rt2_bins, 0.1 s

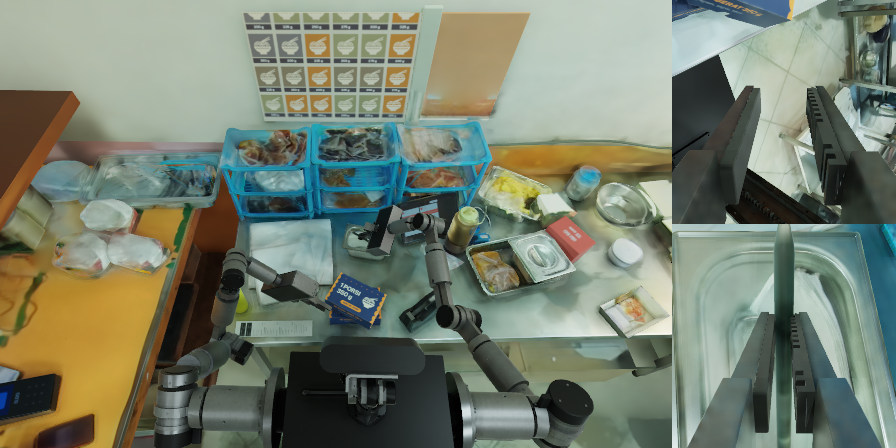R 618 -14 112, 32 51 -79, 93 -30 18, 7. L 305 102 219, -15 -71 -69, -20 -66 72, 21. Camera -116 42 1284, 56 3 -83, 3 -100 -1

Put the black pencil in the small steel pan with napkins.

0 128 128 123 128 128 128 255 128 128 128 128 128 128 195
